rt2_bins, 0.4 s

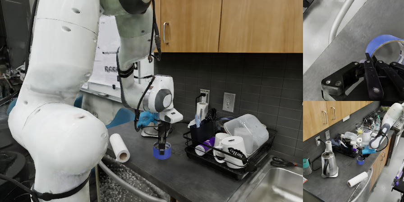R 468 168 79, 1 3 -100, 72 69 3, 6. Camera -99 -395 520, 65 72 -25, 74 -67 -1

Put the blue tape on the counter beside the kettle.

0 163 151 128 128 129 105 255
